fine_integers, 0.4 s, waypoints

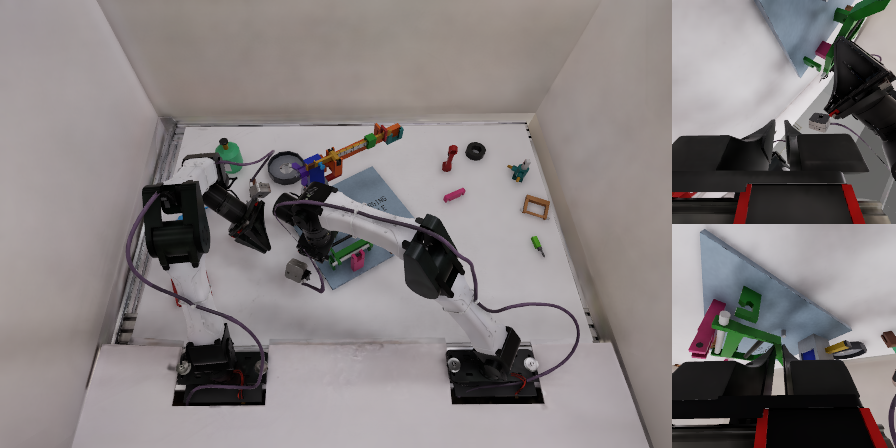R 305 66 75, 15 -6 -99, 43 90 1, 9. L 275 222 81, -28 -72 -64, 0 -67 75, 17. Camera -169 41 950, 50 1 -87, -1 -100 -1
30542,6579,7467,6536,29044,-332,898,27541,22164,8118,22817,-1398,-3249,1720

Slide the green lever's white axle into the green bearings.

30492,6531,7291,6596,29079,-214,0,27531,22160,8037,22872,-1442,-3225,1757
